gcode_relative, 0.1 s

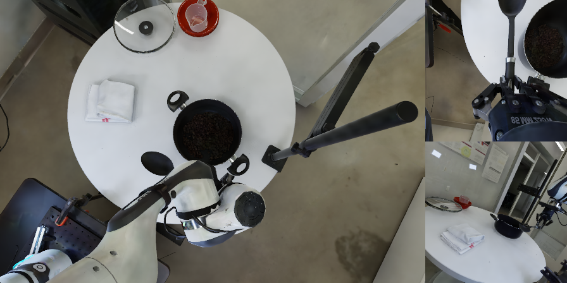R 485 -313 161, -6 20 -98, 100 9 -4, 28. Camera 515 -289 1036, 12 8 -99, 52 -86 -1

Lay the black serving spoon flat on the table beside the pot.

G91 G1 X-4.3 Y1.6 Z-5.9 A0.3 B0.1 C0.7 S0.5
